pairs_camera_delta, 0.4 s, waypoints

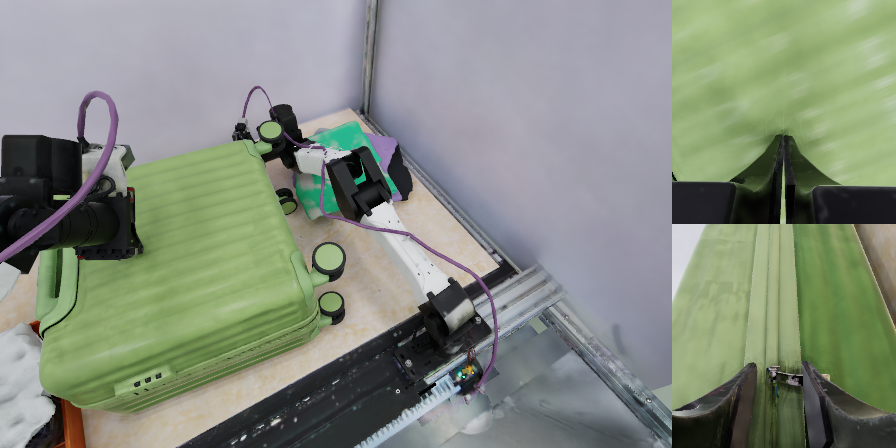R -260 -122 879, -88 39 -28, 3 62 78, 35. L -320 33 581, 0 -2 100, 100 0 0, 0. Camera 753, 0 -60 -80

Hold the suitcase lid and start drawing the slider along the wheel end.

R: position x=+1 y=-2 z=-1 rotation rx=+0.4 ry=-0.1 rz=+0.3 grip=-6 | L: position x=+0 y=+13 z=+10 rotation rx=-2.9 ry=-0.1 rz=+0.1
